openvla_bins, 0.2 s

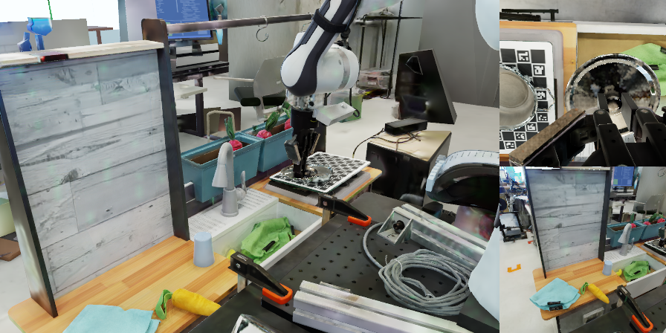R 133 1 1092, -4 92 39, -59 29 -75, 17. Camera 554, 0 -92 -38

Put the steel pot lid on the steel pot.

134 124 135 128 125 126 1
